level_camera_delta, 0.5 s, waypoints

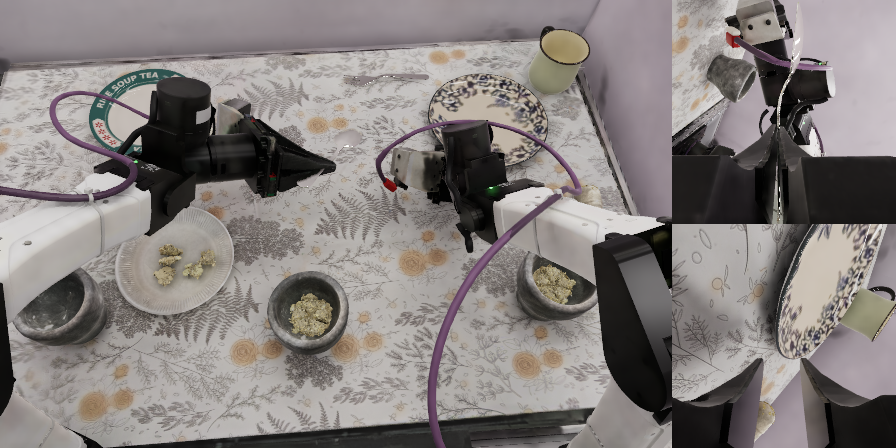R 234 687 470, 11 67 74, 9 -74 66, 30. L -16 549 383, 87 35 35, 17 -87 46, 2. Camera 746, 0 88 47, 100 0 0

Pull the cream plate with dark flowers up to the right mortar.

R503497506503502501501 L500500500500500500498
